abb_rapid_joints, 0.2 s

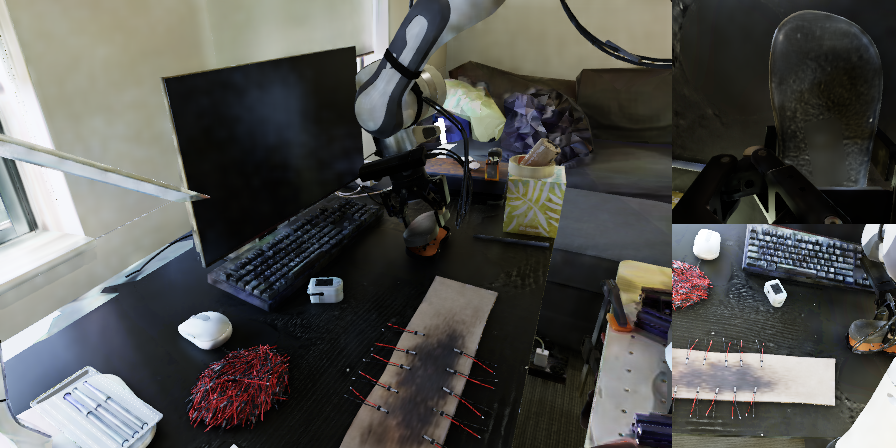R joints -16 38 -6 -107 -5 125 65, 494 -230 50, -35 0 -93, 93 14 -35, 66. Camera 158 611 497, 50 -75 -44, -84 -54 -5
MoveAbsJ [-16.1,37.8,-6.1,-106.5,-5.1,125.1,65.2], vmax, fine, tool0;
g_MoveTo 66.4;

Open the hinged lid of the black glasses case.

MoveAbsJ [-14.8,38.5,-7.5,-105.3,-7.4,123.0,67.9], vmax, fine, tool0;
g_MoveTo 26.5;
